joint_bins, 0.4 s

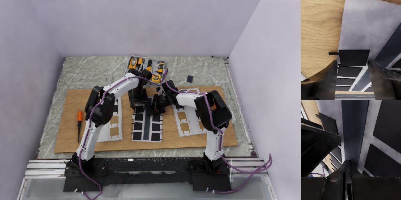R joints 28 114 63 -10 -40 41, 292 -7 32, 3 74 -67, -2 -67 -74, 0. L joints -35 131 109 -69 0 -45, 325 48 35, -1 1 -100, 17 -99 -2, 51. Camera -164 10 964, 50 -2 -86, -1 -100 2

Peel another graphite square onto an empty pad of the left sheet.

128 128 128 128 128 128 0 128 129 130 127 127 127 148
